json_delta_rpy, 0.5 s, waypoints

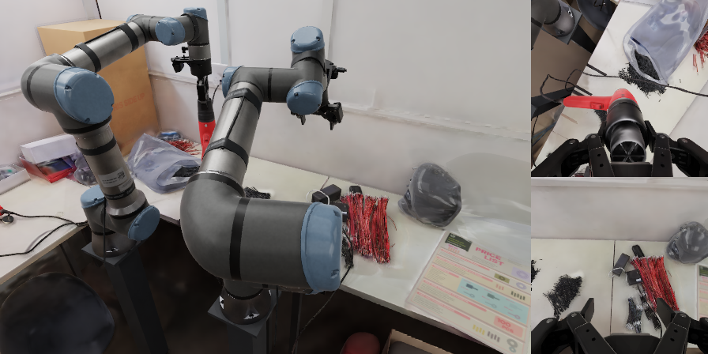R 378 -323 433, 50 1 -86, 2 -100 0, 88. L 424 137 407, 0 0 -100, 86 51 0, 56. Camera -503 -594 830, 75 38 -54, 46 -89 0

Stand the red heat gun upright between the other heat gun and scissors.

{"left": {"position": {"x": 4.6, "y": 249.5, "z": -15.9}, "rotation": {"roll": 0.0, "pitch": -0.1, "yaw": 21.9}, "grip": 0.18}}
